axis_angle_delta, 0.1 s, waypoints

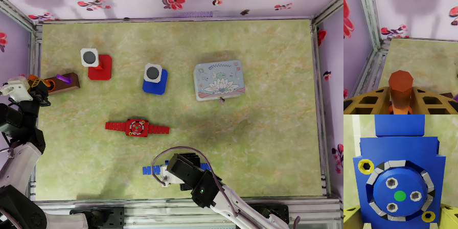R 181 -21 53, 3 22 -97, 100 3 4, 66. L 504 486 128, 94 7 -33, 7 -100 1, 19. Camera 307 20 862, 9 0 -100, -2 -100 0

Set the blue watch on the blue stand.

right position: 0.0 0.0 0.0; rotation: 0.78 -0.60 0.16 0.2; gripper: 5.2
left position: 0.0 0.0 0.0; rotation: 0.44 -0.90 -0.08 0.5; gripper: 0.3
